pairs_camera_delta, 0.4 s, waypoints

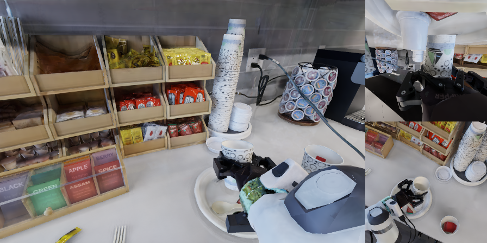R 151 93 503, -1 -28 96, -100 1 -1, 82. Camera 416, 2 -88 -48

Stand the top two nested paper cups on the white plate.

position x=-3 y=+12 z=-5 rotation rx=-2.5 ry=-0.8 rz=+1.0 grip=+1
